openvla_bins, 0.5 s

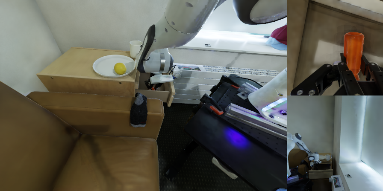R 69 -38 793, -5 69 72, -97 13 -20, 29. Camera 423, 6 -69 -72

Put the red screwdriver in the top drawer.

128 128 128 128 128 128 0
